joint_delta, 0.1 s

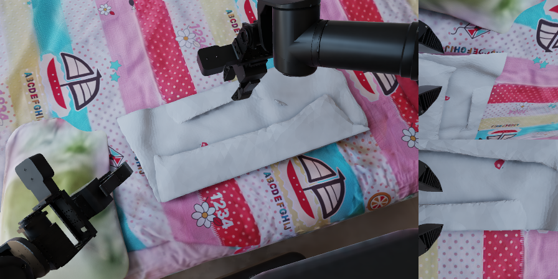R joints -73 -29 100 -72 -22 34 48, 521 -138 96, 4 20 -98, 100 1 4, 45. L joints -34 73 -73 -119 113 6 21, 392 180 144, 49 -48 -73, 2 -83 56, 45. Camera 160 54 929, 29 -10 -95, -34 -94 0

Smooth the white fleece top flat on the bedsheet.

R510553502545506508495501 L475545518460526536535501
